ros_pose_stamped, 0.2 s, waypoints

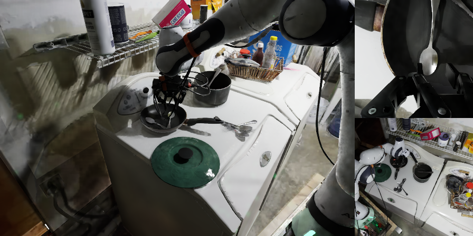R 647 86 44, 0 0 -100, 63 78 0, 41. Camera 13 533 548, 64 -50 -58, -60 -80 2
pose: {position: {x: 0.6471, y: 0.0861, z: 0.0437}, orientation: {x: -0.333, y: -0.943, z: 0.000, w: 0.002}}
gripper: {position: 0.0405}

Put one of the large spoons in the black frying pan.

pose: {position: {x: 0.6153, y: 0.0715, z: 0.1019}, orientation: {x: -0.297, y: -0.955, z: 0.000, w: 0.001}}
gripper: {position: 0.0397}
